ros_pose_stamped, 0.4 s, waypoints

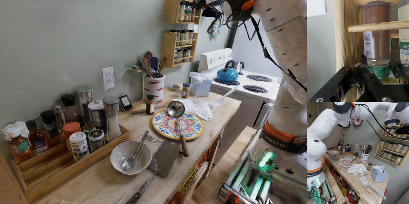R 737 -439 585, 93 -30 -23, 31 95 1, 41. Camera 28 646 459, 62 -63 -46, -69 -72 5
pose: {position: {x: 0.7369, y: -0.4386, z: 0.5847}, orientation: {x: 0.126, y: 0.774, z: -0.095, w: 0.613}}
gripper: {position: 0.0413}

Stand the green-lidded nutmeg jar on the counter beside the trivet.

pose: {position: {x: 0.7037, y: -0.4424, z: 0.5867}, orientation: {x: 0.205, y: 0.759, z: -0.031, w: 0.617}}
gripper: {position: 0.0015}
